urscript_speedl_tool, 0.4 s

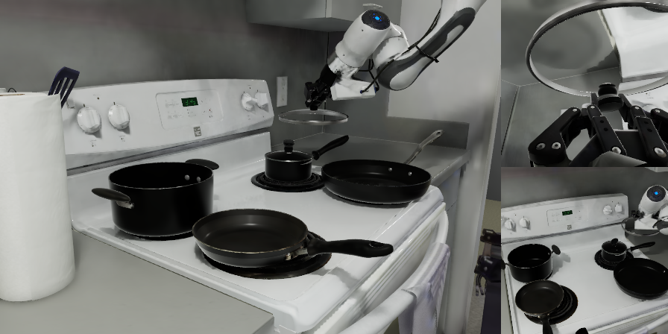R 196 128 1332, -33 66 68, -89 2 -45, 34. Camera 335, 0 24 97, 100 0 0

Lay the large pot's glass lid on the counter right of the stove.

speedl(in_tool([-0.086, -0.224, 0.114, 0.17, 0.00, 0.14]), a=5)
rq_move(253)
